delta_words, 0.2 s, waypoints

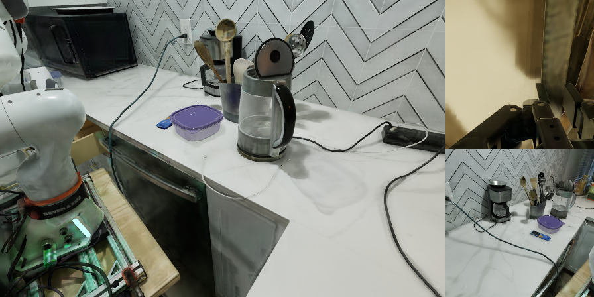R -743 565 900, 0 100 0, -42 0 91, 20. Camera 403, -1 57 82, 100 2 0

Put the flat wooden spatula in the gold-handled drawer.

R left 2 down 1 away 1 tipaway 0 close 20
